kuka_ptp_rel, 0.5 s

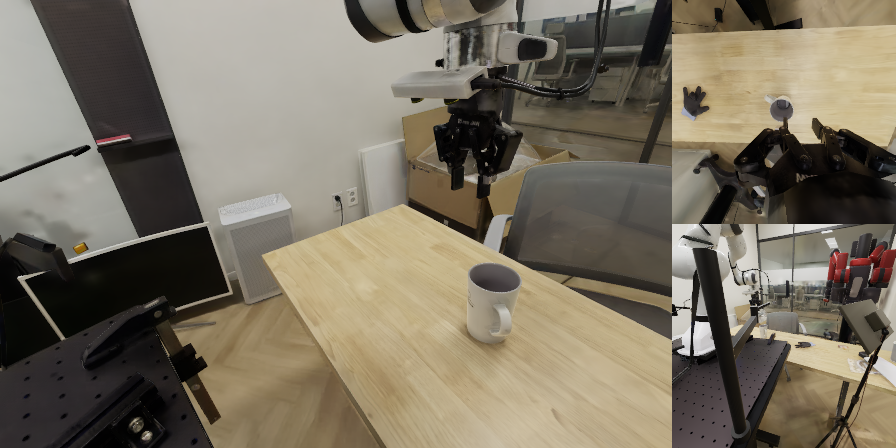R joints 8 33 -1 -108 -4 139 23, 622 69 286, -3 -5 -100, 23 97 -5, 44. Camera 166 -172 502, 54 70 -47, 75 -65 -11

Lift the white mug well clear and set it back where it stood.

PTP_REL {A1 0.06, A2 5.23, A3 -0.11, A4 2.91, A5 0.19, A6 2.34, A7 0.17}
GRIP(43.7)
